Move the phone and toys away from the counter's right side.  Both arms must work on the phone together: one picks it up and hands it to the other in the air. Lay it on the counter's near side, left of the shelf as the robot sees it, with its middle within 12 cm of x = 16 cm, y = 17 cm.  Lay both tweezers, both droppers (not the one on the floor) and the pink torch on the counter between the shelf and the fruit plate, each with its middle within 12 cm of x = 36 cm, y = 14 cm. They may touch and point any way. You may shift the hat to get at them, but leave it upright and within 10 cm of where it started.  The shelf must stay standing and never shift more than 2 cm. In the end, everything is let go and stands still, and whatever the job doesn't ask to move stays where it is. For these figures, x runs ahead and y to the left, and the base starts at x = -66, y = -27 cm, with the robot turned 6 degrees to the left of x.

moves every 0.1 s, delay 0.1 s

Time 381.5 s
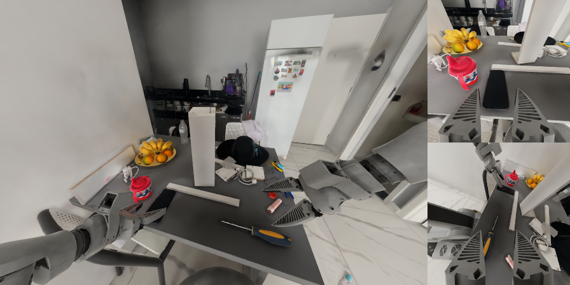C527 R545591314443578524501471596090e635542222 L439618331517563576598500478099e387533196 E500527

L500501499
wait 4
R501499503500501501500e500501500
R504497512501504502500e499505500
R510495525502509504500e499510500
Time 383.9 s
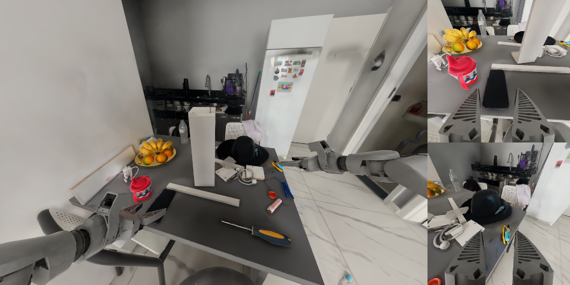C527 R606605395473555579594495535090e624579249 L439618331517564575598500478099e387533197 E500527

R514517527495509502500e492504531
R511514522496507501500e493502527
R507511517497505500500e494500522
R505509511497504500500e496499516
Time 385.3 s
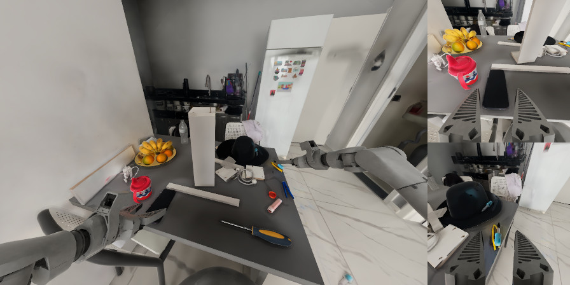C527 R611615407483561578598500522090e620581264 L439618331517564575598500478099e387533197 E500527

hold
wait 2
R499511504e497503504
R496530511498500500500e492507508
R493533514e491507511
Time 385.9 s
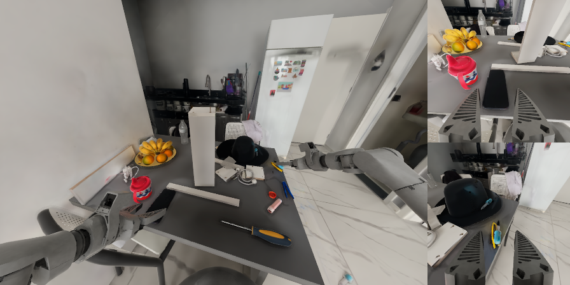C527 R611621407483563576598500522090e619581264 L439618331517564575598500478099e387533197 E500527

R497509513e495503507
R499496507
R499495504
R499496503
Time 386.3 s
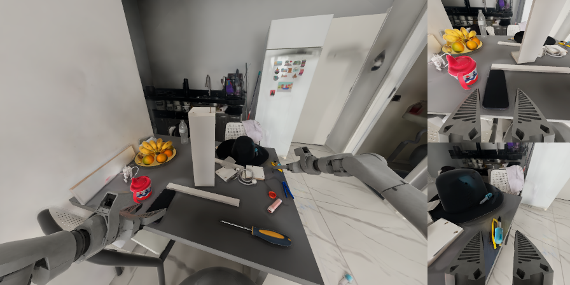C527 R610627410483563575598500522090e617583266 L439618331517564575598500478099e387533197 E500527

R499496503
R500496503
R500497503
R500498502
hold
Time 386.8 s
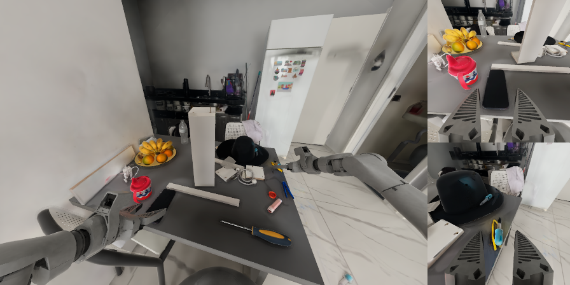C527 R610626411483563576598500522090e617583266 L439618331517564575598500478099e387533197 E500527

hold
R500500500500500500460
R500500500500500500460
R500500500500500500460
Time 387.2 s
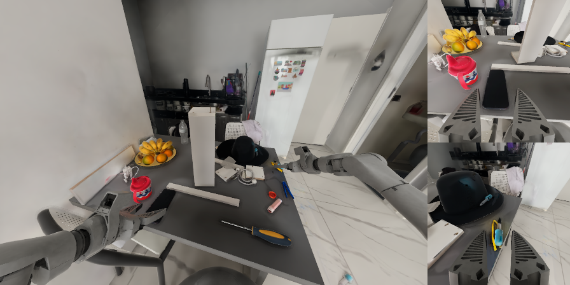C527 R610626411483562576598500522059e617583266 L439618331517564575598500478099e387533197 E500527

R500500500500500500460
R500500500500500500464
R500500500500500500480
R500500500500500500481
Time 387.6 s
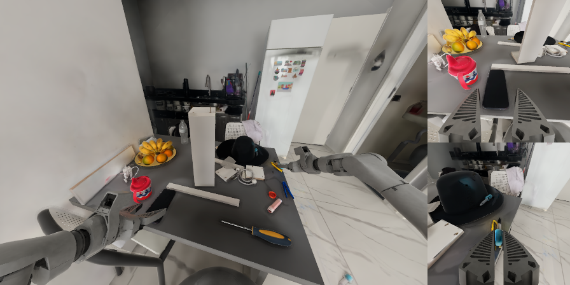C527 R610626411483562576598500522021e617583267 L439618331517564575598500478099e387533197 E500527

R500500500500500500480
R500494500
R500488500
R500484500
R500483500
R500483500
R499483500
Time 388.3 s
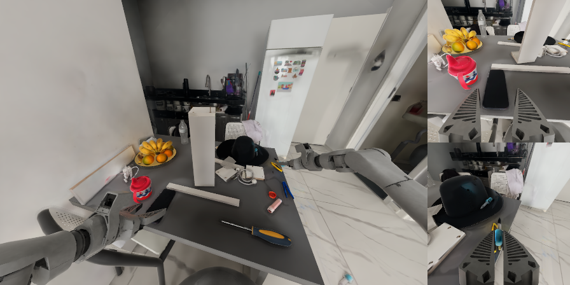C527 R610621411483563576598500522021e618581268 L439618331517564575598500478099e387533197 E500527

R499485500
R500491499
R500496499
hold
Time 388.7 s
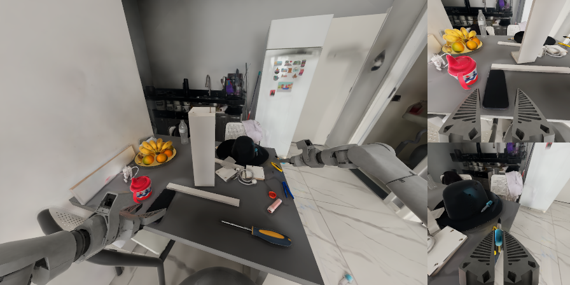C527 R610616411483562576598500522021e619580269 L439618331517564575598500478099e387533197 E500527

hold
hold
hold
hold
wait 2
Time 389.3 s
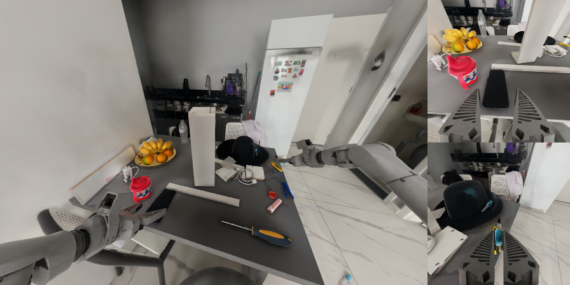C527 R610616411483562576598500522021e619580269 L439618331517564575598500478099e387533197 E500527

R491497499500497500490e501499500
R466491495502490499490e502499497
R432484486504480498490e503501492
R401484470505471497490e504502486
R379486448505464496490e505502483
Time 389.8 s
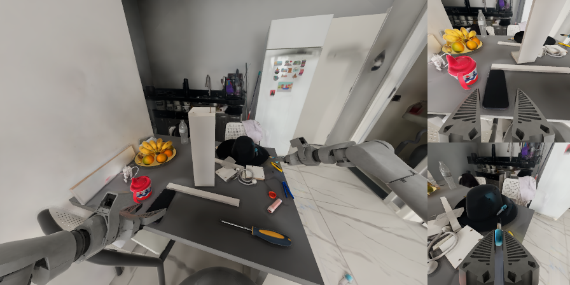C527 R590610407469560574591498541021e620579267 L439618331517564575598500478099e387533197 E500527

R367491422504458496490e506501480
R369498398503456495490e506500480
R382505380501456495490e506500480
R404509373499458495490e505499482
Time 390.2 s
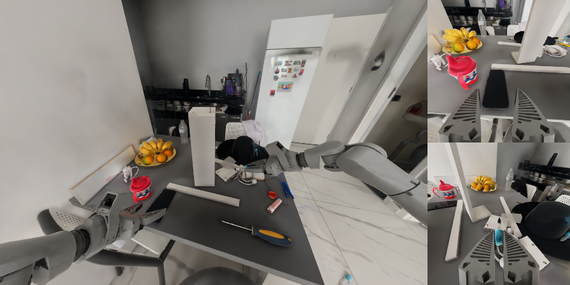C527 R533606366432560543547490588021e622579260 L439618331517564575598500478099e387533197 E500527

R430510381499463495490e504498485
R454510402499472496490e503499488
R475508437499483497490e502499492
R491504474500493498490e501500497
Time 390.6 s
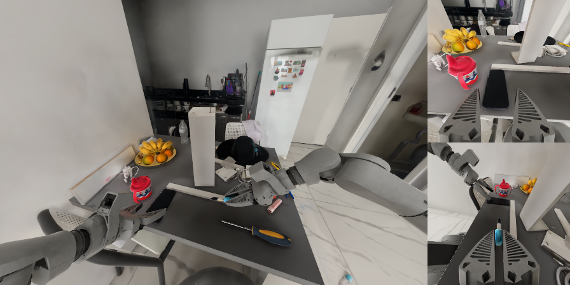C527 R512609328424564513508490599021e623579255 L439618331517564575598500478099e387533197 E500527

R498502494
R500502499
hold
hold
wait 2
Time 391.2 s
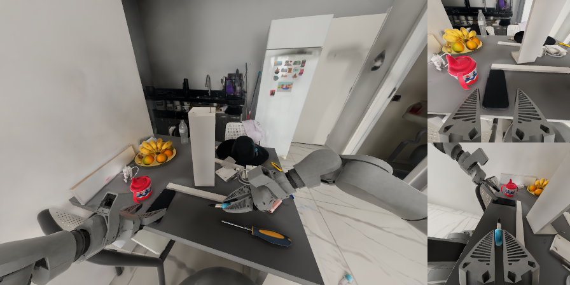C527 R512609326425565512506489599021e624579255 L439618331517564575598500478099e387533197 E500527

hold
L503500502500501500500e499502503
L511497506501503498500e498506505
L523493512503506496500e497513508
L534488517505510494500e496520511
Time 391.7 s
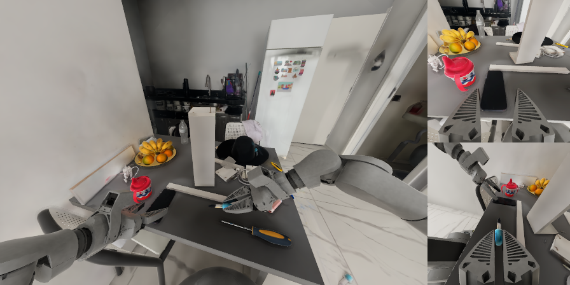C527 R512609326425565512506489599021e624579255 L443618332520563575597498475099e386535198 E500527

L543482522508513494500e495525515
L549478523509515494500e494528520
L556472523510518493500e494529526
L560468520511521493500e494530531
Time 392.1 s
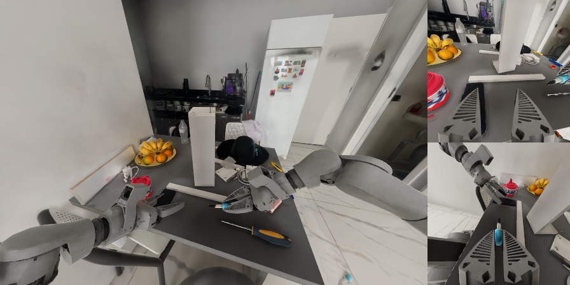C527 R512609326425565512506489599021e624579255 L462612338541554574590491456099e385544204 E500527

L560467516511523495500e494528535
L559467510511524497500e494525540
L555470504511525499500e495520543
L549475497510526501500e496515545
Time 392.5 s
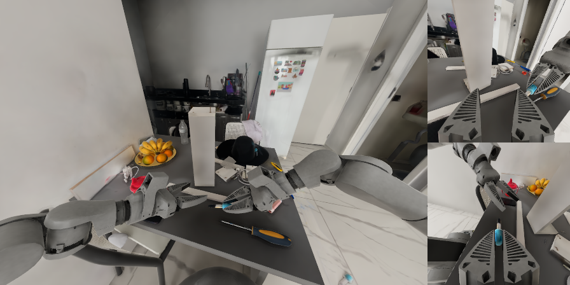C527 R512609326425565512506489599021e624579255 L488602340568541561569492428099e382554218 E500527

L541479493510526503500e496509546
L532484491509525506500e497503546
L522490490508524508500e497498544
L510496491507522510500e498493541
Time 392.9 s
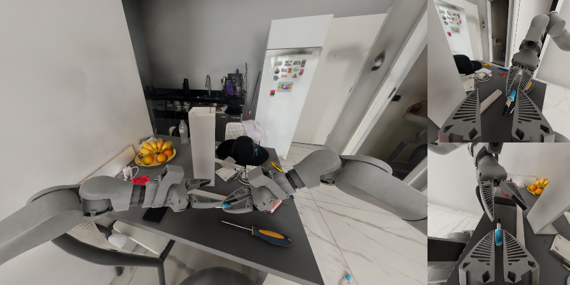C527 R512609326425565512506489599021e624579255 L506597332586541531533503406099e381557237 E500527

L500500493506520511500e498489536
L493502494505517512500e499486532
L487502498505514512500e499484527
L483504499503512511500e499484522
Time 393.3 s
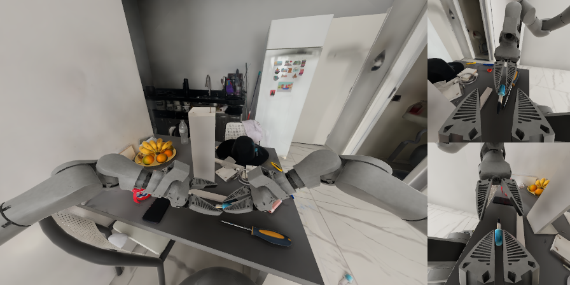C527 R512609326425565512506489599021e623579255 L505600326584553510506510401099e380554250 E500527

L481503501503510510500e500485518
L482501503503507508500e500487514
L486500503502505506500e500490510
L491500503501503504500e500494507
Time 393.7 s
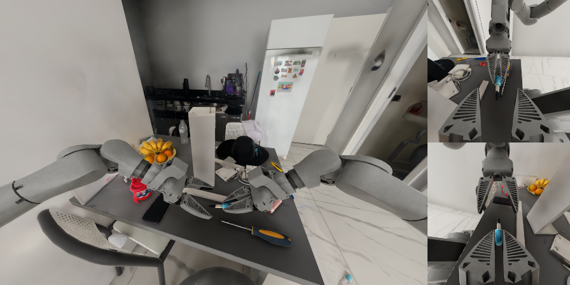C527 R512609326425565512506489599021e623579255 L499601325579561502495510401099e380549255 E500527

L496499504e500497504
L498500504
L498501503
L498500503
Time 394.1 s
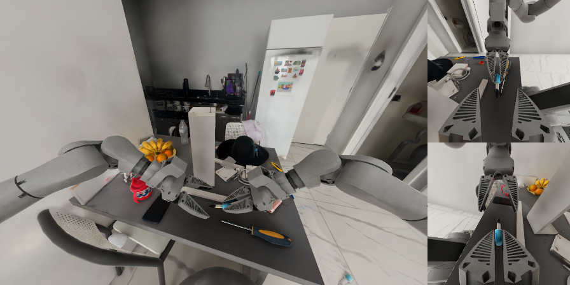C527 R512609326425565512506489599021e623579255 L497601325578563501493511401099e380548257 E500527

L499500502
hold
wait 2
L504506501e501503503
L512517502e503509509
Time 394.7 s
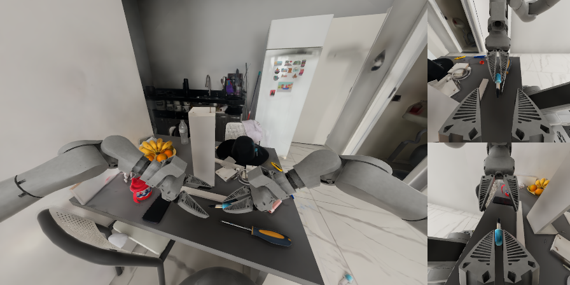C527 R512609326425565512506489599021e623579255 L497603326577563501493511401099e381549258 E500527

L520522503e505514513
L519515503e504512511
L509504504e502505506
L503499503
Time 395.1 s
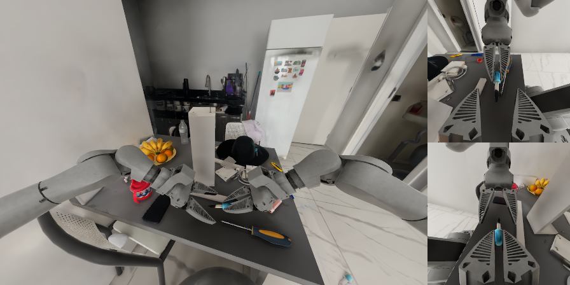C527 R512609326425565512506489599021e623579255 L503610326577563501492511401099e382552261 E500527

L501499502
hold
hold
L500500501500500500460
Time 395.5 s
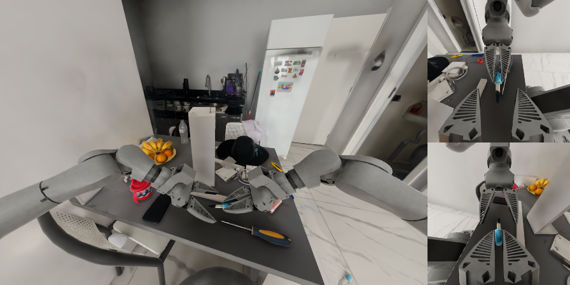C527 R512609326425565512506489599021e623579255 L503609326578563501492511401099e382552261 E500527

L500500501500500500460
L500500500500500500460
L500500500500500500460
L500500500500500500460
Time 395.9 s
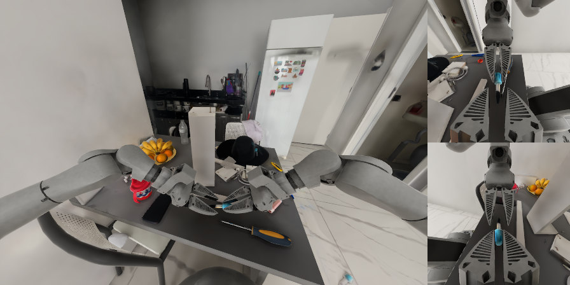C527 R512609326425565512506489599021e623579255 L504609326578563501492511401034e382552261 E500527

L500500500500500500478
L500500500500500500490
L500500500500500500491
L500500500500500500491
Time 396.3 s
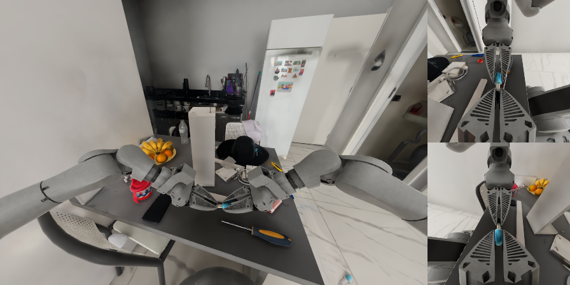C527 R512609326425565512506489599021e624579255 L504609326578563501492511401010e382552261 E500527

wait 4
R500499500500500500534
R501499499500500500534
R505495499500500500528
R508490499500500500505
R509488498
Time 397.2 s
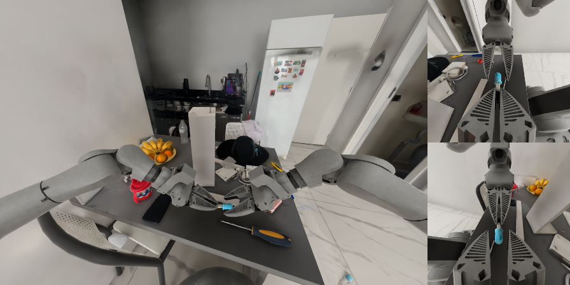C527 R513607326425565512506489599052e624578254 L504609326578563501492511401010e382552261 E500527

R509488498
R510489498
R510490499
R509491499
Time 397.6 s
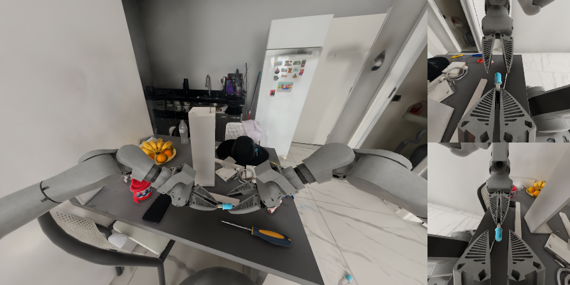C527 R517603325425565512505488599052e625577253 L504609326578563501492511401010e382552261 E500527

R505495499e505493497
R502499499e504494497
hold
R500498502
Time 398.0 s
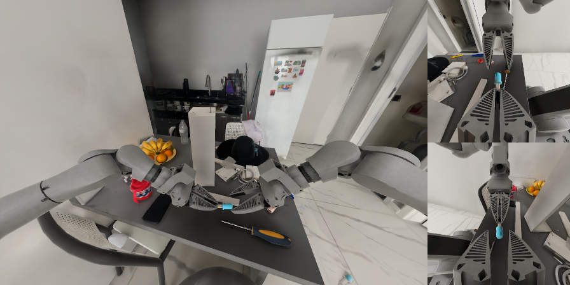C527 R518602324425565511505490599052e626575252 L504609326578563501492511401010e382552261 E500527

R500497502
R500497502
R500498502
hold
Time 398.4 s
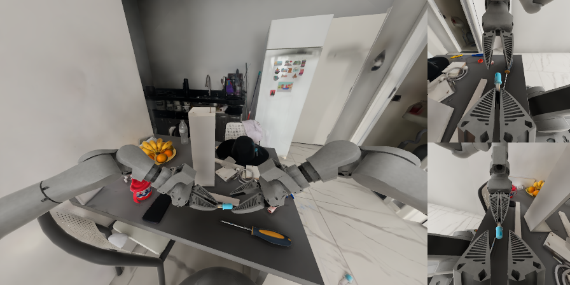C527 R518602325425565511506489599052e626575252 L504609326578563501492511401010e382552261 E500527

hold
L495502502501499502491e499499497
L482506509504497507491e498497493
L464510516506493513491e496493487
L448510521508490517491e495490482
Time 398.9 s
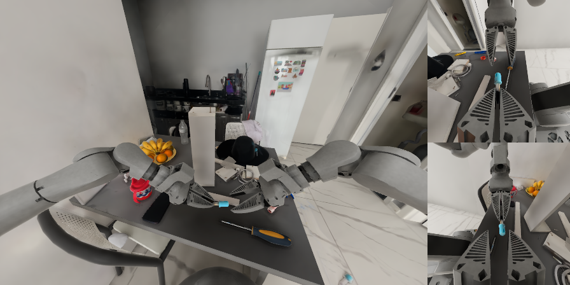C527 R518601325425565511506489599052e626575252 L498610331573568508495516401010e381551259 E500527

L436506524509487520491e495488480
L431499523509485521491e496486480
L433490522510484519491e496486482
L441484518510486516491e497487483
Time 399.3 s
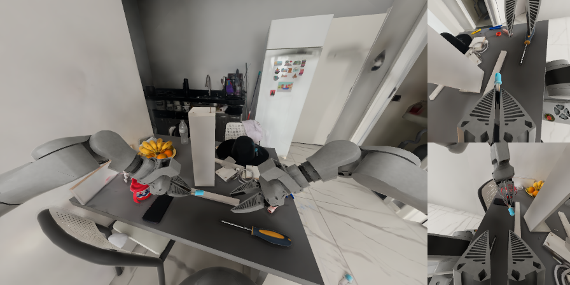C527 R518601325425565511506489599052e626575253 L472607344548581533509533406010e379546252 E500527

L455485511507489512491e498489487
L473491504504493507491e499493493
L489497500501497503491e500497496
L498503497
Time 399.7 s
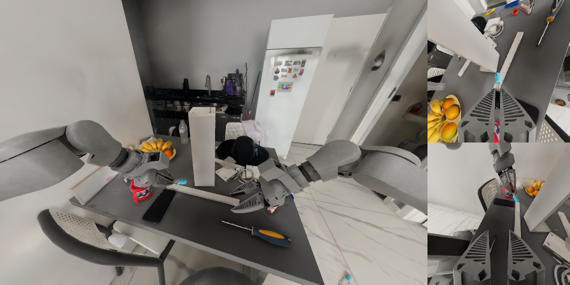C527 R518601325425565511506489599052e626575253 L455601349530583547516544412010e379542247 E500527

L500502498
hold
hold
L499500504500499499491e500504500
L497500515500496495491e501509503
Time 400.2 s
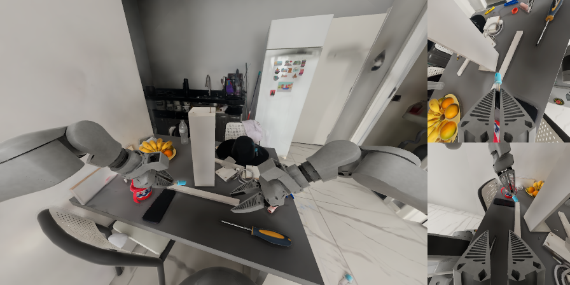C527 R518601325425565511506489599052e626575253 L455602349530583547516544412010e379543247 E500527

L493498531500492489491e501515506
L492498545500488485491e503520512
L492499557500486481491e505525520
L493499565499485479491e508527527
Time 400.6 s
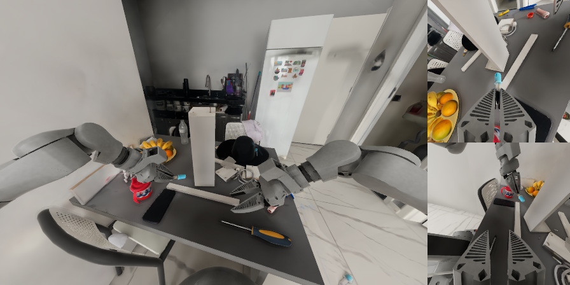C527 R518601325425565511506489599052e626575253 L452604361536579550534538414010e380549251 E500527

L497503571498485478491e511526534
L503504573498485479491e514523541
L509506574498486480491e518519545
L517509570497488483491e520513548
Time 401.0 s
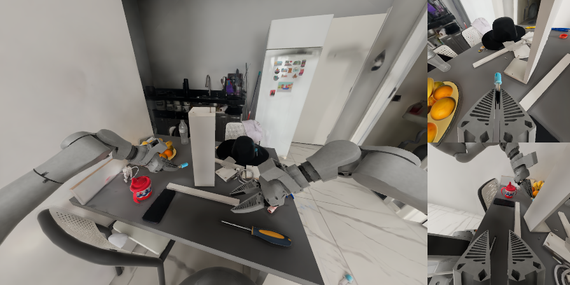C527 R518601325425565511506489599052e626575253 L452611391547570555563517424010e386559267 E500527

L522510565497490486491e523506550
L524506558497491489491e523499547
L522505550497493493491e522494542
L519502541498495496491e520491536
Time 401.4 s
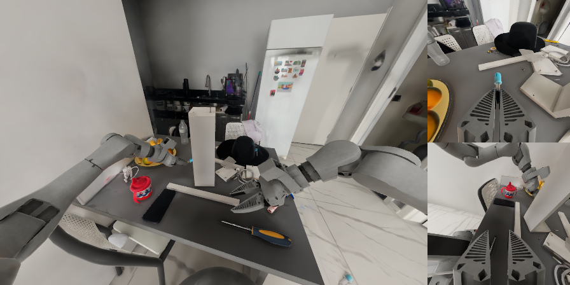C527 R518601325425565511506489599052e626575253 L460620412549567555573502432010e394561284 E500527

L515497531499496497491e515492526
L510495520500497498491e509494515
L506495509e504497506
L503496503
